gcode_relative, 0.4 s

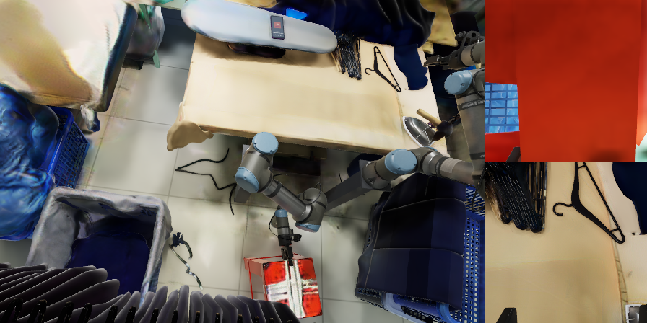R 378 -377 428, 49 0 -87, 0 -100 0, 88. L -485 46 -335, -98 -20 0, 0 0 100, 87. Camera -532 507 1262, 38 -8 -92, 8 -99 12

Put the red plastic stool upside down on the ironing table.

T2 G91 G1 X-3.4 Y-0.8 Z0.4
